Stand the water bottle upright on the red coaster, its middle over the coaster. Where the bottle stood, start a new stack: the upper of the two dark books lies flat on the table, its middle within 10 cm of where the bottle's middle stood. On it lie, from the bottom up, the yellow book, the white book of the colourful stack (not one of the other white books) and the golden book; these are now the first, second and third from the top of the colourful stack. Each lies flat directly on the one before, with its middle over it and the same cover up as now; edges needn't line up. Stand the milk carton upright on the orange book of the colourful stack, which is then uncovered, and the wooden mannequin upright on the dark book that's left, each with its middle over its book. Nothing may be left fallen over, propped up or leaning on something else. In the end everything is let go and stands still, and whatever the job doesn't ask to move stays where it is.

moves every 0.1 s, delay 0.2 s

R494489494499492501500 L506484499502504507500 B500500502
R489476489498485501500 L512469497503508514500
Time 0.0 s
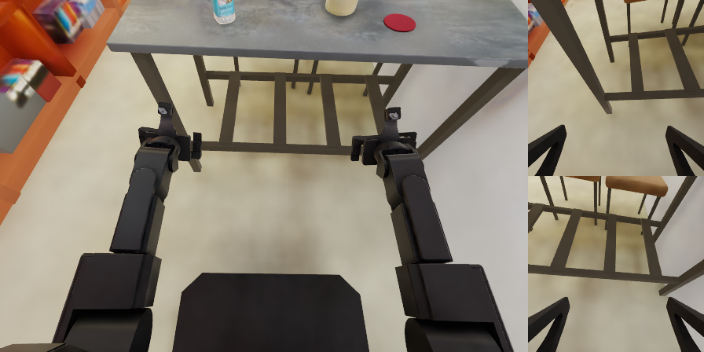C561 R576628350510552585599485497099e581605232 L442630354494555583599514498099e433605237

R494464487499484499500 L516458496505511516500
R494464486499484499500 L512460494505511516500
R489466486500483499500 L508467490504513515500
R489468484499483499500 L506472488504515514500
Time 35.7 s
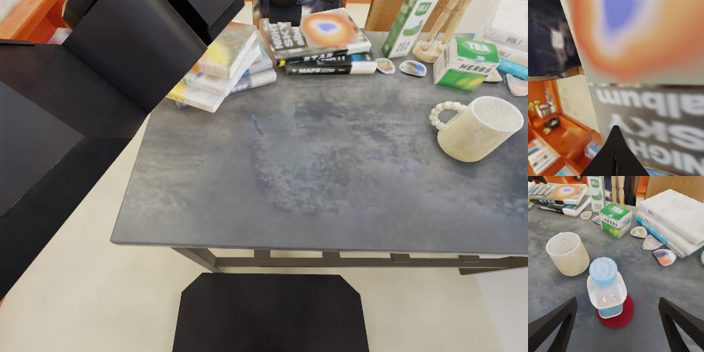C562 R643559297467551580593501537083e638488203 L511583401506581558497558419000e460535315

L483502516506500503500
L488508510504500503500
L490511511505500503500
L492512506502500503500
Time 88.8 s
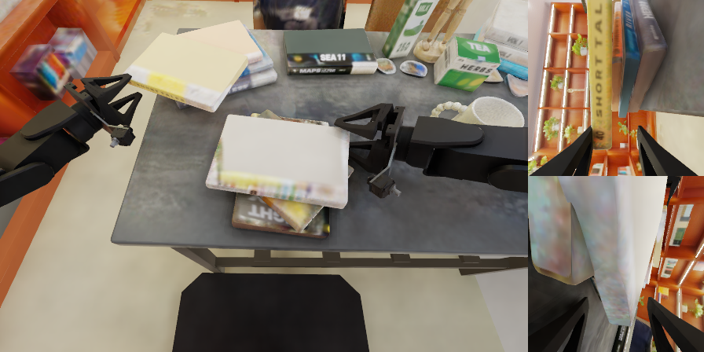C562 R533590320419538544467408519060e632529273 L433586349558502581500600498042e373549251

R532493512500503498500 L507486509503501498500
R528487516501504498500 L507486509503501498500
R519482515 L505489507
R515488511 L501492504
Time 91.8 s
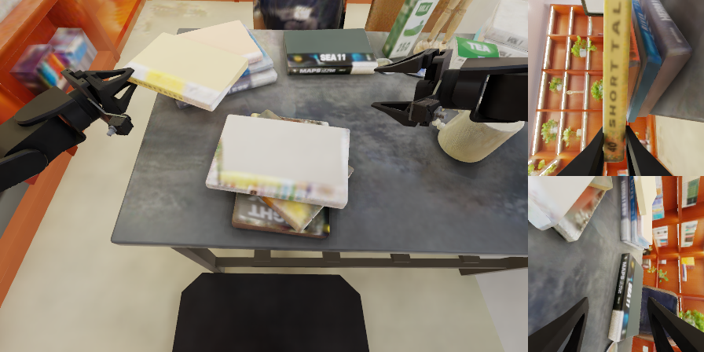C562 R550577339428543554486414549060e635518268 L435580350559504580499600495019e372545252

R515498514493512505500 L523471488504505499490
R514498512494511504500 L531480482504507499490
R513499511495510504500 L533488480503508499490
R511499510495509504500 L532497477502508499490
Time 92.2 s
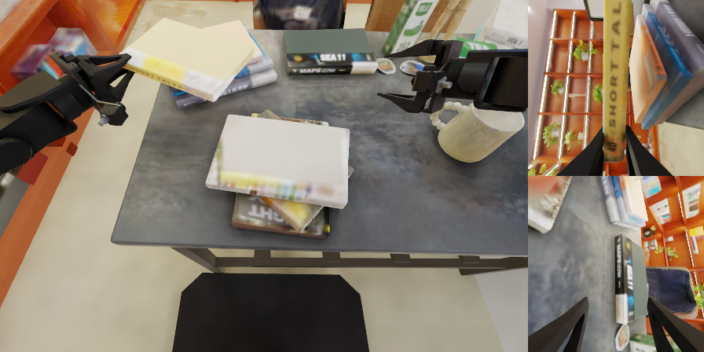C562 R554576344434544561501420559060e636518268 L440572348562503578499600497019e371542251

R511500510494509504500 L532503474501507499490
R511500510495509505500 L533507470500507498490
R507500506498506502500 L525507477500506498490
R507502505497506502500 L525514474498506498490
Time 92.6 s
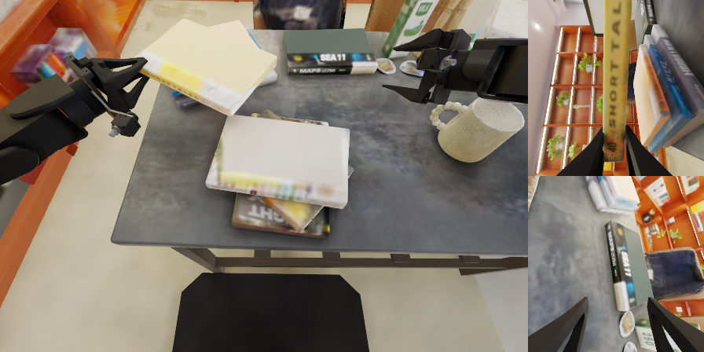C562 R558574349439545566517426566060e636518267 L451570340569500573498600501019e371542251

R508502506494508505500 L526517471498506499490
R510501509495509505500 L533519464497508498490
R507503506497506502500 L525513473497506497490
R507503506496506503500 L524510473498509498490
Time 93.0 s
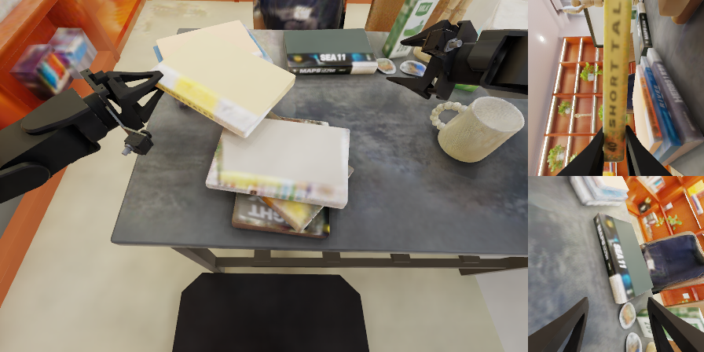C562 R561573352444545570528431567060e636518267 L459573333574501568498600501019e371544252

R508503508494509506500 L526510469499512499490
R508502509496509505500 L527512468498511498490e503515496
R507504509494510506500 L527512468497514497490e504515497
R508507510492512508500 L525508470498518497490
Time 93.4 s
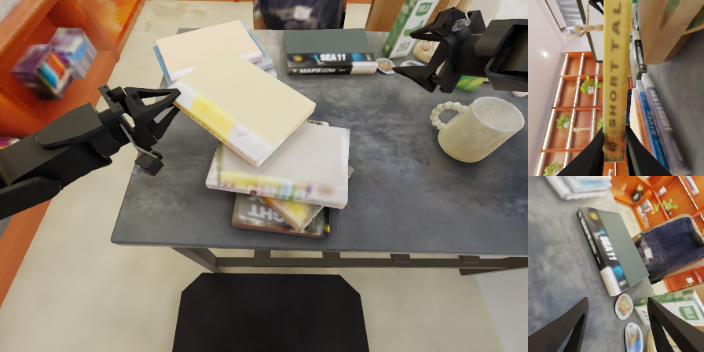C562 R565571356449545574540437566060e636518267 L467576325581501558498600501019e372546252

R510506513493513508500 L517508479499513498490
R511506513492514509500 L511513487499507499490
R511506513493513509500 L506517492499503499490
R510506513494513509500 L503518495
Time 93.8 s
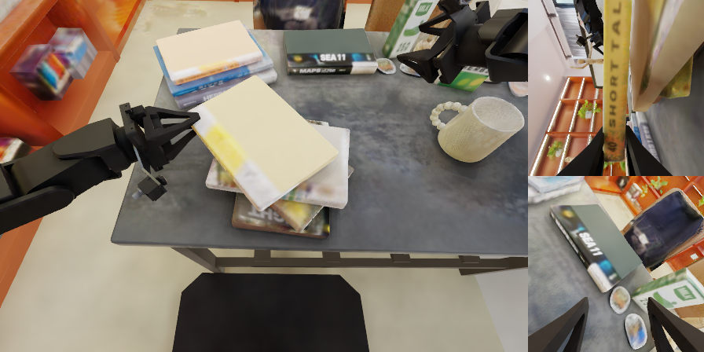C562 R569571361458546578561451562060e635519269 L474578317591501542499600500019e374550253

R511507512493514509500 L503514493
R510507511493513510500 L503512491
R510506512494513510500 L504509490
R511507513494514509500 L504509490
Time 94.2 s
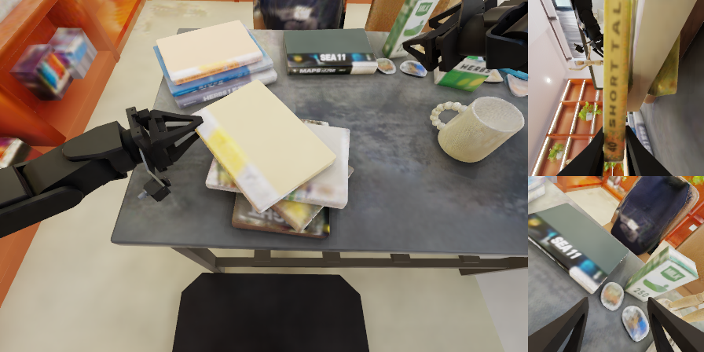C562 R574570367468547582579466551060e634521271 L473581318591500542499600501019e375552253

R510508512495513509500 L504508490
R509507512495513510500 L503506493
R506508506496508506500 L502504495
R504508506498506504500 L502503496
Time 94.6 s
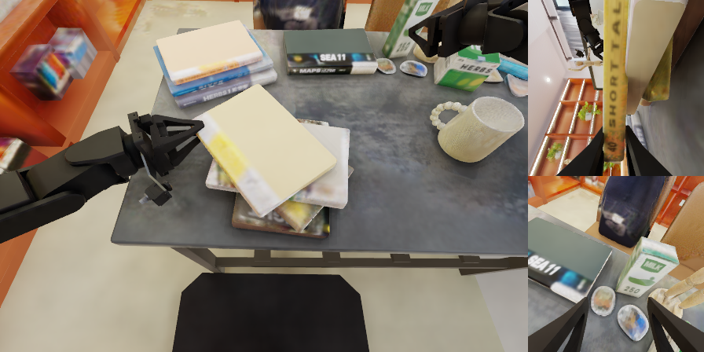C562 R579569373478549585592483534060e633523273 L474582317591500542500600500019e375552253

R506509506497509506500 L502503496
R505510507496508506500 L501503497
R501508503497504503500 L500502498
R503508502498504503500
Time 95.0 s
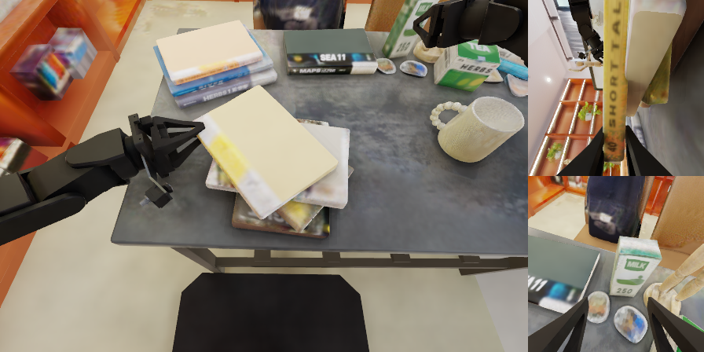C562 R582569377483549586597491524060e631524275 L474582316591499541501600500019e375553253

R503509502498505504500
R504510503497506504500
R502509503497505504500
R503508504498505504500
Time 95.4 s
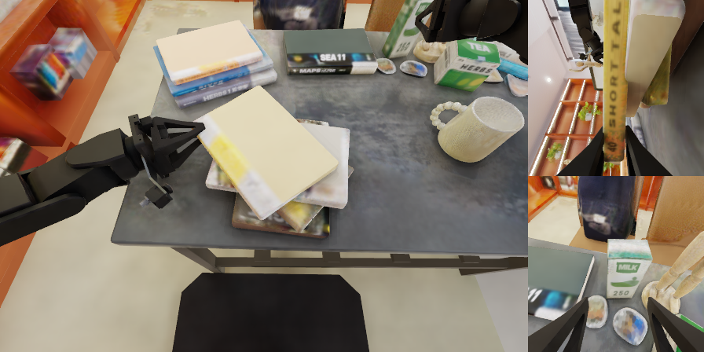C562 R584569379487550586598496517060e631525276 L474582316591499541501600500019e375553253

R502509502498503503500
R499510499
R499509497
R498509497
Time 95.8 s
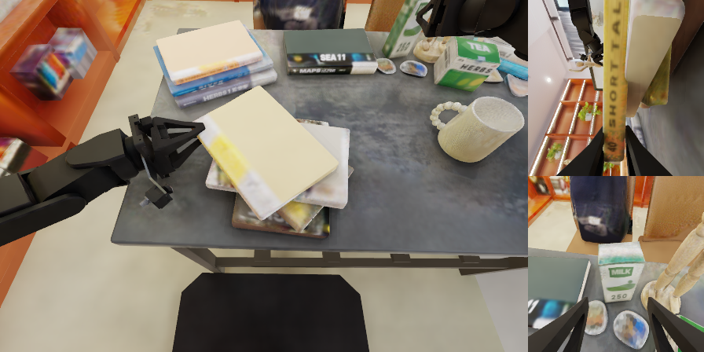C562 R585569380489550586599500513060e630526277 L474582316591499541501600500019e375553253

R498509497
R498509497
R498507498
R498503499
R499501499
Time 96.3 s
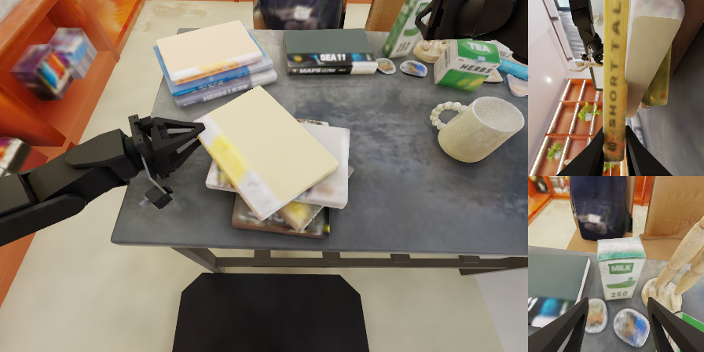C562 R585571380489550586599500512060e630527277 L474582316591499541501600500019e375553253

hold
hold
R499506508500500500516 L500501501500500500538
R498511517500500500516 L500500501500500500538
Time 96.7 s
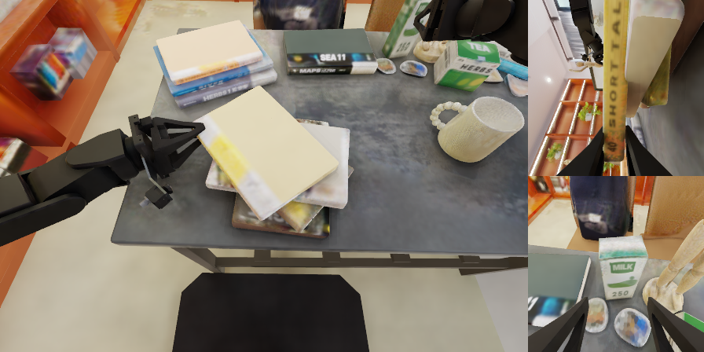C562 R585571380489551585599500513060e629527278 L474582316591499541501600500019e375553253

R499514523500501499509 L499502502497500508531
R501513523 L499502504494500515511
R504511519 L491489504498500512500
R505509516 L484487506500501510500
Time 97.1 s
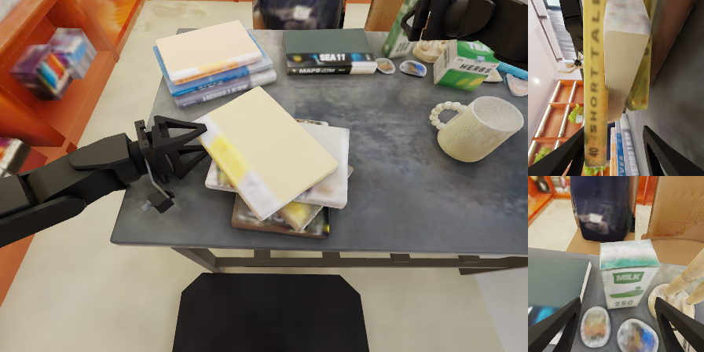C562 R582574386488551585599501513075e626529281 L475586314591509540493600494055e374552252

R505507513 L477486507501500505500
R503506513 L471484510503499502500
R502505512 L472479514503498501500
R502504510 L476476518503497501500
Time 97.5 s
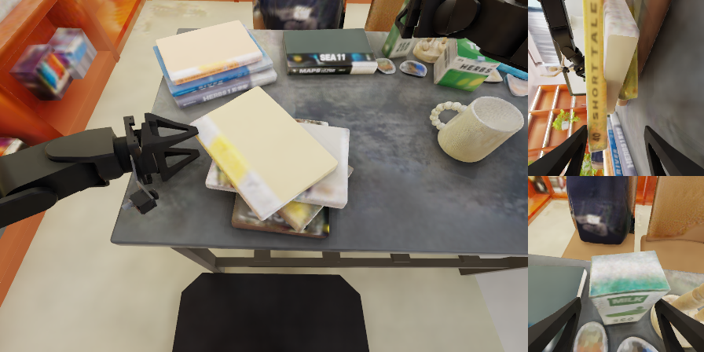C562 R582577392489551585599501512075e622530286 L468585312591521537482598490056e371543250

R503502508 L481472519505498501500
R504501506 L485471520506498500500
R503501506 L490475522505498500500
R502500506 L494478523505498500500
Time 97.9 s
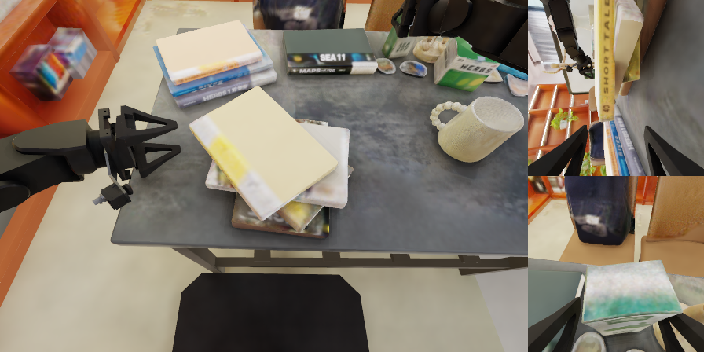C562 R582579395489551585599501512075e620531288 L462582313590522537481598488056e369538247

R501500505 L495477524506498500500
R501499505 L496478522505498500500
R501499505 L497478522505498499500
R502499505 L498477521505499499500
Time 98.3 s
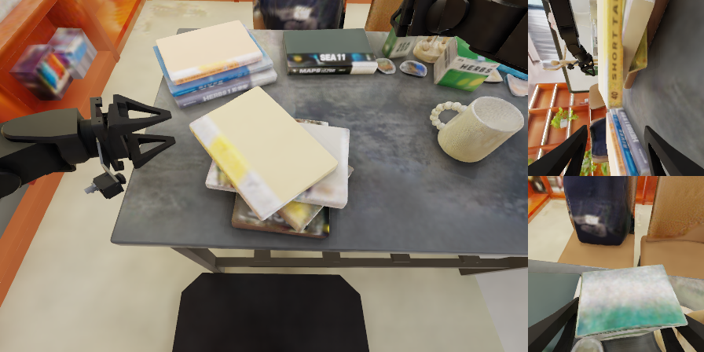C562 R582579397489551585599501512075e619532289 L460580316590523537480597488056e368536247

R502499504 L499478521505499499500
R502498504 L499478520506499499500
R502498503 L499480517505499499500
R501498502 L499482515505499499500
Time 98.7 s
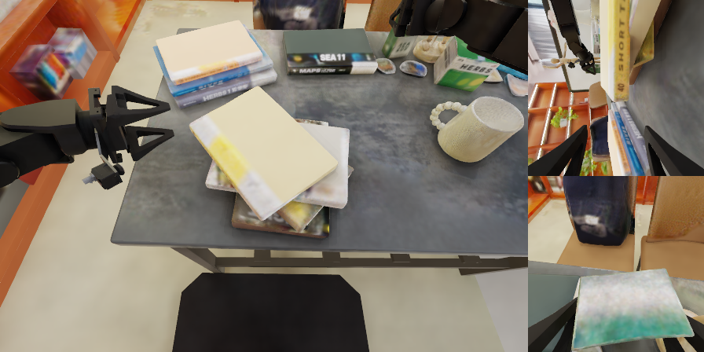C562 R582580398489551585599501512075e618532290 L460578319590523537480597488056e369536248

R501497502 L499482514505499499500
R501498502 L499482514505499499500
R501498501 L499482514505499499500
L499488510503499499500
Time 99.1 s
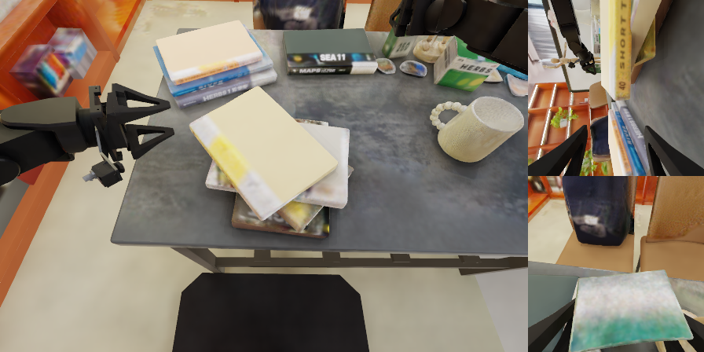C562 R582580398489551585599501512075e618532290 L460578319590523537480597489056e369536249

L499494505
L500496502
L500497501
hold
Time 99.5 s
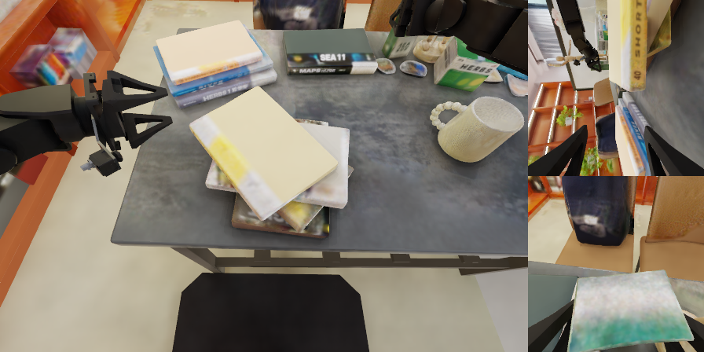C562 R582580398489551585599500512075e618532290 L460574322590521539481598491056e369536249

hold
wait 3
R500500500500500500460
R500500500500500500460
R500501500500500501460
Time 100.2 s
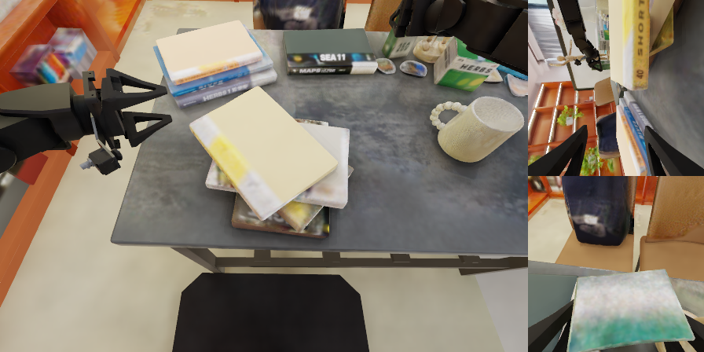C562 R583580398490551585599500512061e618532290 L460574322590521539481598492056e369536249

R500500500500500501460
R500499501500500500460
R500499501500500500460
hold
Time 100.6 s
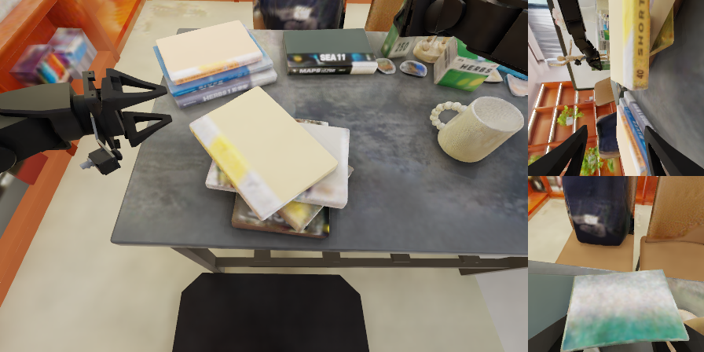C562 R582580398489551585599500512054e618532290 L460574322590521539481598492056e369536249

hold
R501484500
R500468500
R487459494502502501490
R476455488504504501490
R460466482503502501490
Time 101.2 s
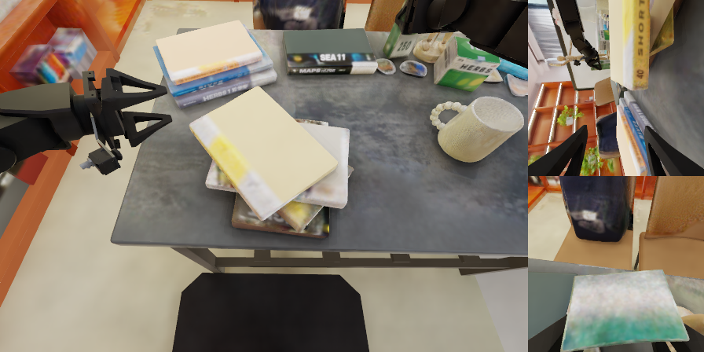C562 R584576397494554584600499507054e618530290 L460574322590521539481598492056e369536249

R454476480503501502490
R453480481503501501490
R464483489503498501490
R463484490503496501490
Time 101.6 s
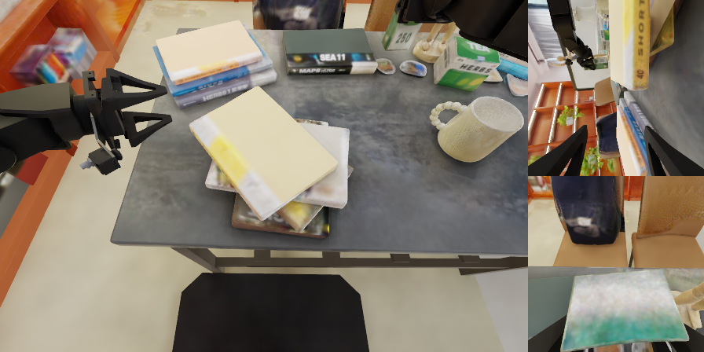C562 R574570389503554584600499497054e617528291 L460574322590521539481598492056e369536249

R469485488
R460484486502499501490
R464486491502497501490
R463484493503494501490
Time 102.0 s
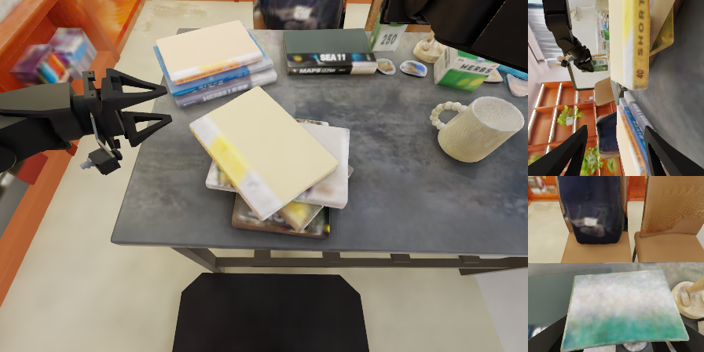C562 R564568384504554584600500495054e614529294 L460574322590521539481598492056e369536249

R467483492503496500490
R461482490503496500490
R466484493503495500490
R466485494503493501490
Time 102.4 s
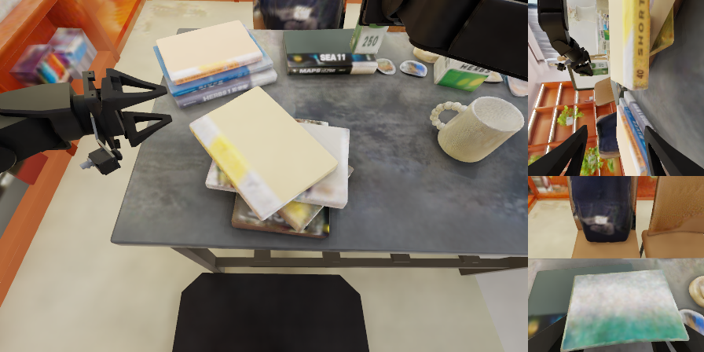C562 R554567382502554584600500498054e609529297 L460574322590521539481598492056e369536249

R468485494503494500490
R462484493503494500490
R467484494502494501490
R467485494502493501490
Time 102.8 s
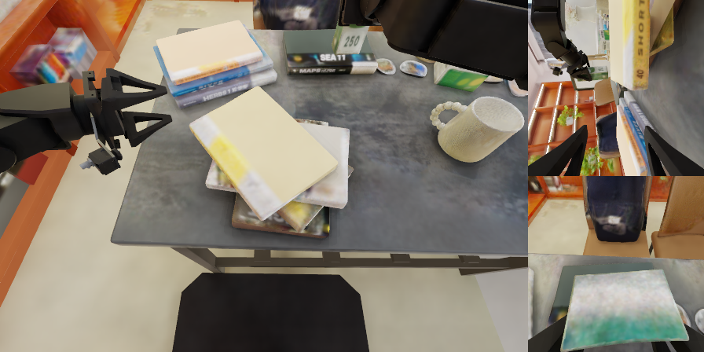C562 R542565379497553584600500503054e604529301 L460574322590521539481598492056e369536249

R468485495503494500490
R462484495503493500490
R468486495503494500490
R471486496503494500490
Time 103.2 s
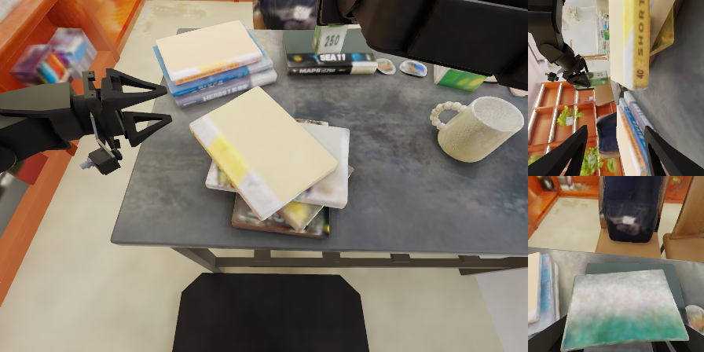C562 R529563377490554584599501512054e598529305 L460574322590521539481598492056e369536249

R468486495502494500490
R462484495503493501490
R470485497503494501490
R474487499503496500490
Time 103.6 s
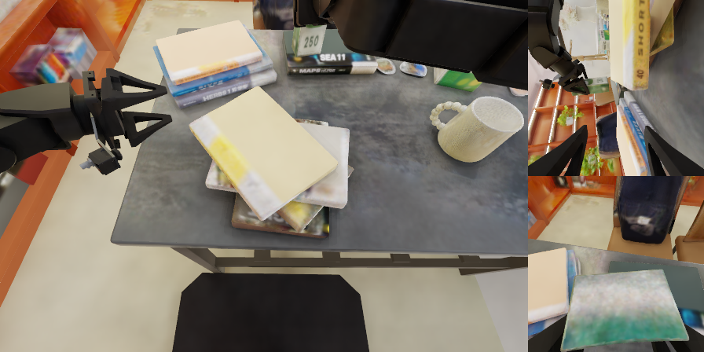C562 R519563374484554583598500518054e592528307 L460574322590521539481598492056e369536249

R471486501503496500490
R461485501503494500490
R472488499502495501490
R476489503502497501490
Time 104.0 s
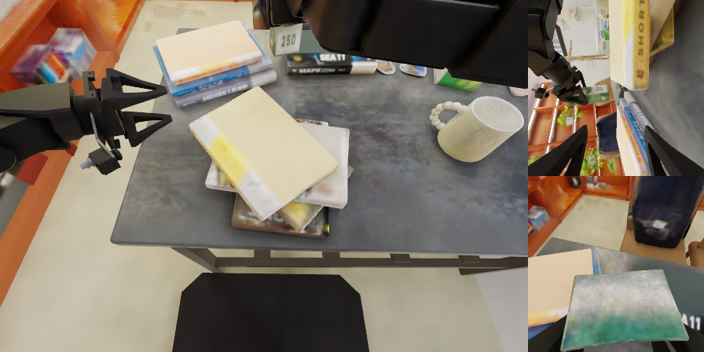C562 R504561373477553581596501527054e584528311 L460574322590521539481598492056e369536249

R474490506502498500490
R464489506502497500490
R472487502503496501490
R476489506503498500490
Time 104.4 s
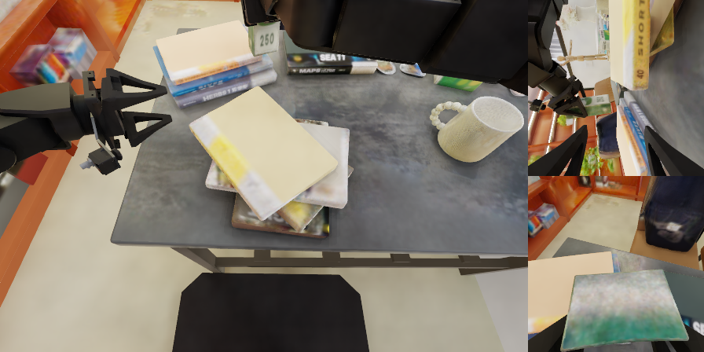C562 R495561373474554580595501531054e576528313 L460574322590521539481598492056e369536249

R475491512503499500490
R466492514
R460491511502498501490
R463492512
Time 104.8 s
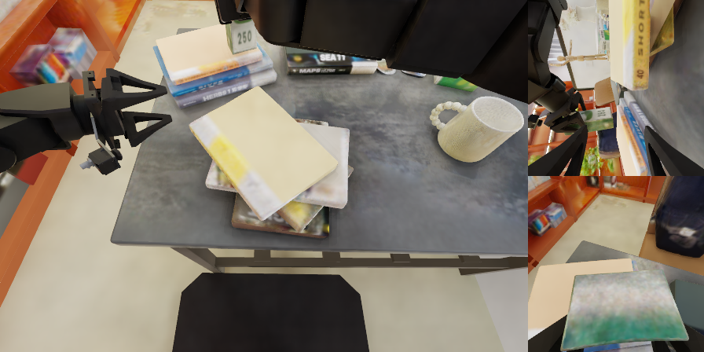C562 R484561375471553579594500534054e567528314 L460574322590521539481598492056e369536249

R476492515502501501490
R483493514
R486494512502501501490
R486494508
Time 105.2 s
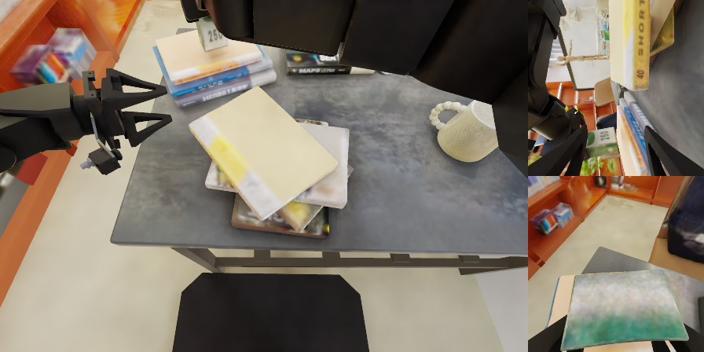C562 R470562378468553579593500537054e554528315 L460574322590521539481598492056e369536249

R490498505
R493501503
R496503503
R497501501
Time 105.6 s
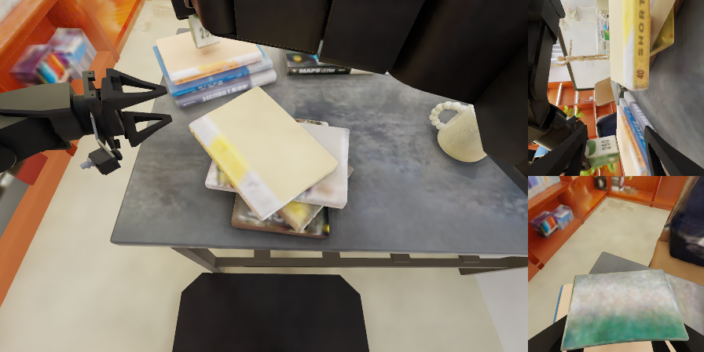C562 R466562381469552580593499537054e549529315 L460574322590521539481598492056e369536249

R497501500
R497501500
R497502500
R497502500
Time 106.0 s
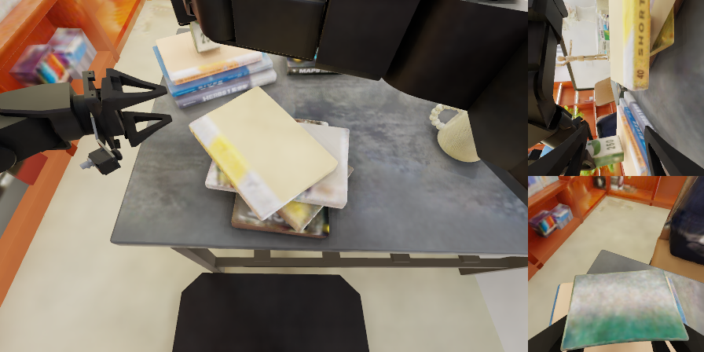C562 R466565381469552579593500537054e548531315 L460574322590521539481598492056e369536249

R497500500
R497497500
R497495500
R497495500
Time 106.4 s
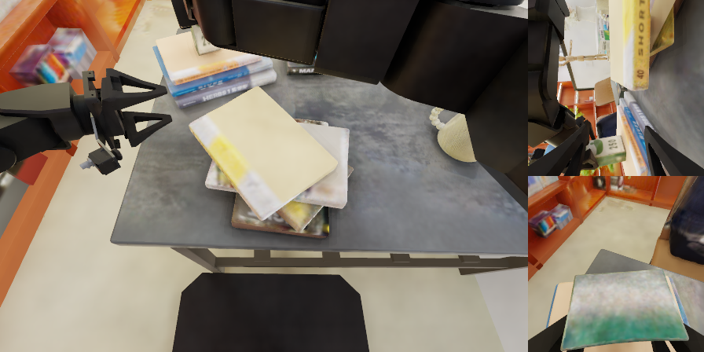C562 R466566381469552580593500537054e548532315 L460574322590521539481598492056e369536249

R497496500
R497496500
R497496500
R498497500
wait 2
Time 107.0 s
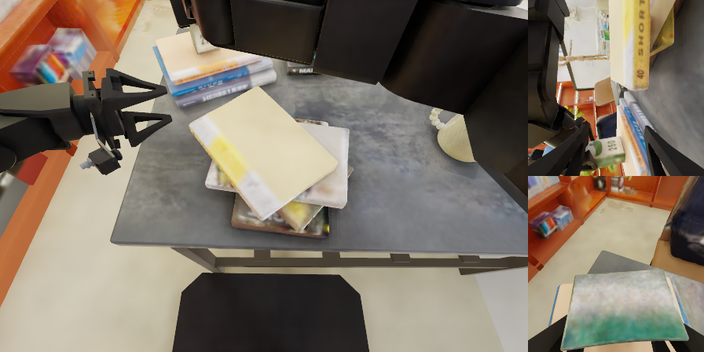C562 R465565381468551580593500537054e548532315 L460574322590521539481598492056e369536249

hold
hold
R500500500500499500527
R500500500500499500527
R502500500500500500523
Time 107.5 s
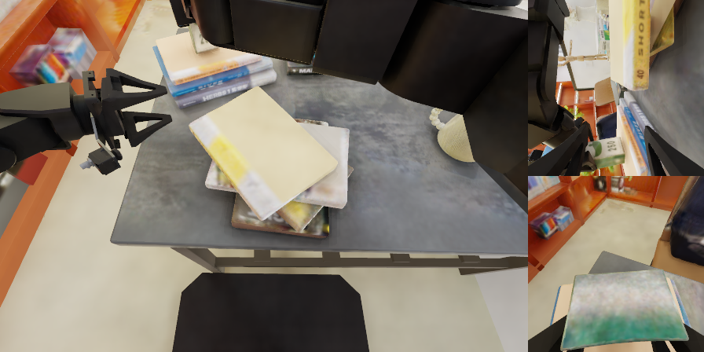C562 R465565381468551580593500537055e548532315 L460574322590521539481598492056e369536249

R502502500499500500505
R501502499
R501502499
hold
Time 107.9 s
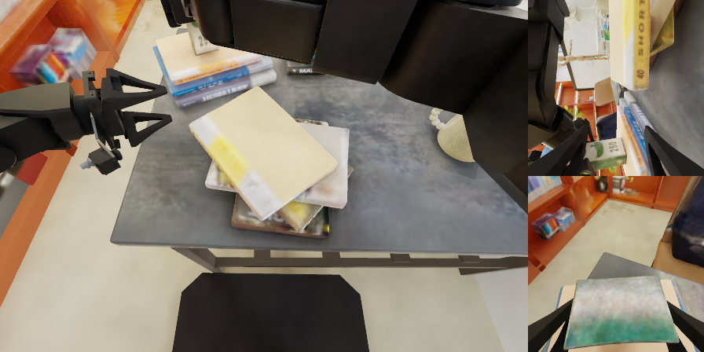C562 R465565381467550580593500538079e549531315 L460574322590521539481598492056e369536249

R507492485
R513482470
R516475461502498500500
R517469463503498500500
R522475478504499500500
R529483494505501501500
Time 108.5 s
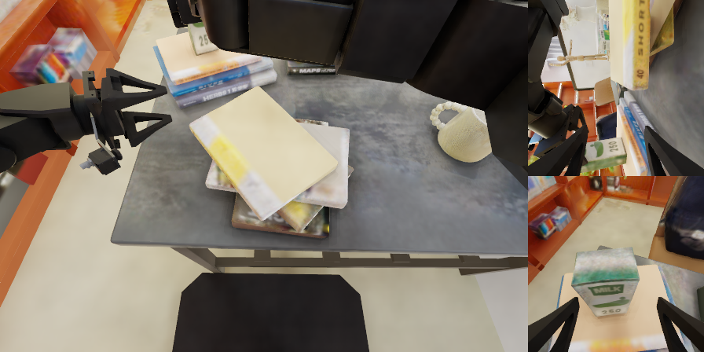C562 R472559372471552580594502533079e555530315 L460574322590521539481598492056e369536249

R535491503504504500500
R537492506504506500500
R533492504504505501500
R532491504504504501500
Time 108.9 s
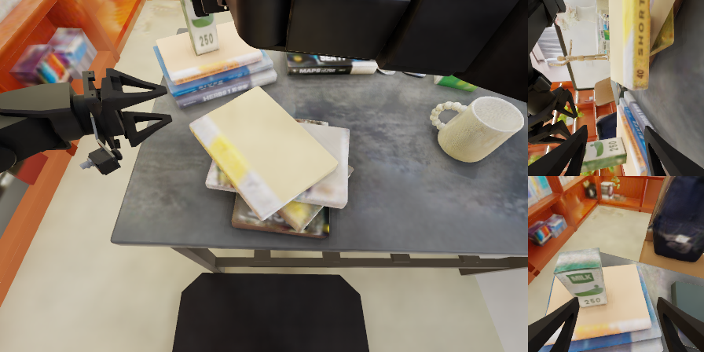C562 R486553370475547585596500528079e567527315 L460574322590521539481598492056e369536249

R535495505504505501500
R537496505505506501500
R535498503504506501500
R535504502503506501500
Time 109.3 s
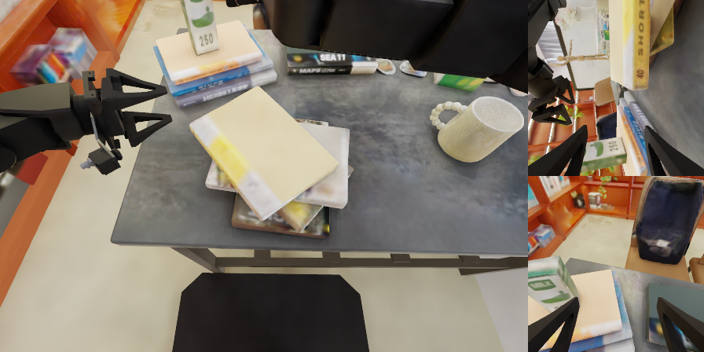C562 R500549373482540590598499520079e576527313 L460574322590521539481598492056e369536249

R536507502503506501500
R536508502503506501500
R536508502504506501500
R536509502504506501500
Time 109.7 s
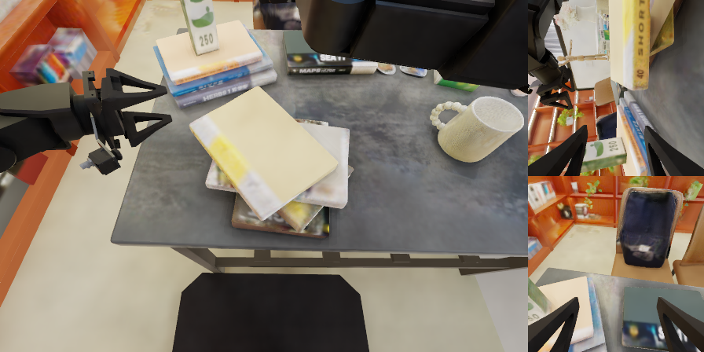C562 R514550375490534593599500511079e585530310 L460574322590521539481598492056e369536249

R536512501503506500500
R537511501503507500500
R536510501503507500500e520522486
R535511502503506501500e520523485
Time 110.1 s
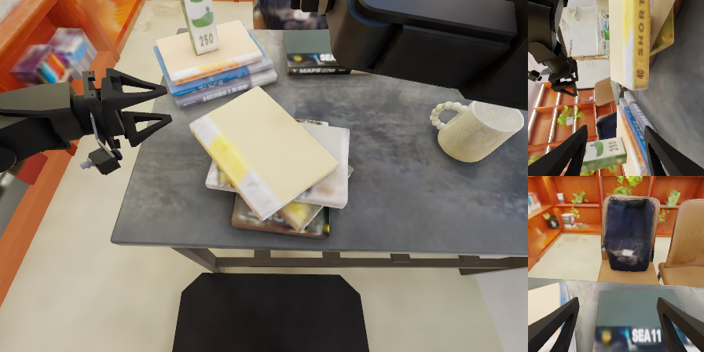C562 R528552376498528596600499502079e593536306 L460574322590521539481598492056e369536249

R537517502501507501500
R540513502502508500500
R538507503504508500500
R539508503503508500500
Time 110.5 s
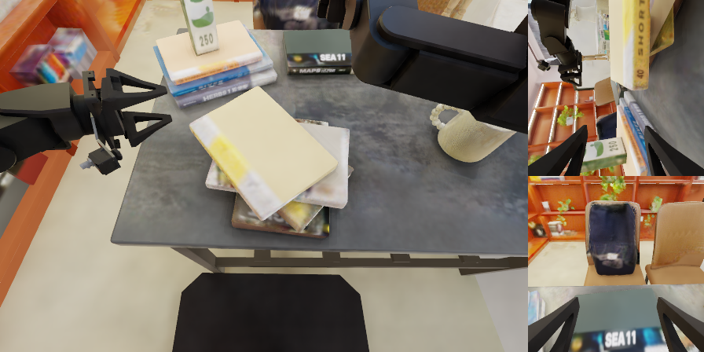C562 R540555377506523597600500494079e600541301 L460574322590521539481598492056e369536249

R539509503502508499500
R541507504502509499500
R541504504502509499500e513513486
R541502504502510499500e512513486
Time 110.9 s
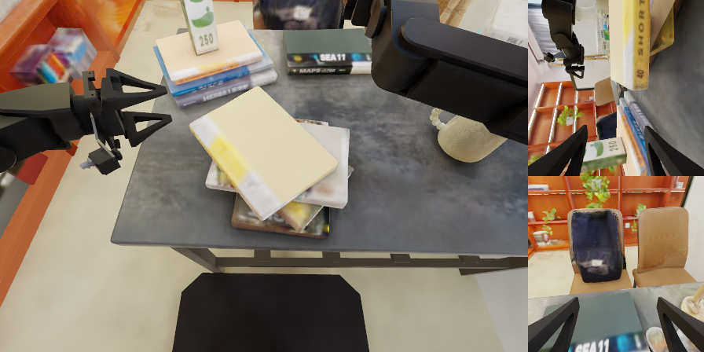C562 R554556378515518597599501485079e606545296 L460574322590521539481598492056e369536249

R542507504501510500500
R541503505501510499500
R543499504501511499500
R541497504501510499500
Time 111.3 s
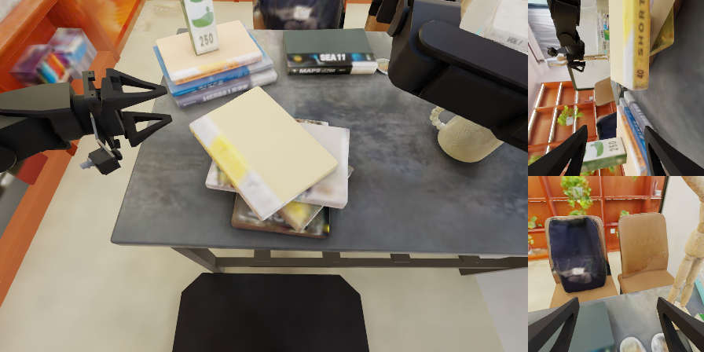C562 R568555380526514595596501473079e610548292 L460574322590521539481598492056e369536249

R539495504501510499500
R536496504501509499500
R530495504501508499500e505502495
R526496502501507499500
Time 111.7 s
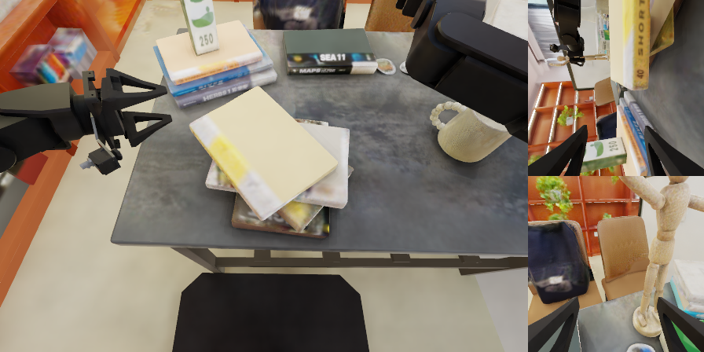C562 R583554381539511591592500460079e613548290 L460574322590521539481598492056e369536249

R517501501500504500500
R513506500498503500500
R515504500498504500500
R515502501499504500500
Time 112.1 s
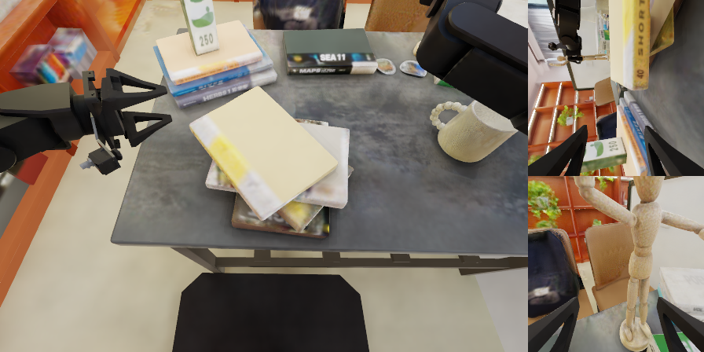C562 R589550382545509589589500455079e614547289 L460574322590521539481598492056e369536249

R514500501500503500500e502504496
R513500501
R513501500500503500500
R513505499498504500500
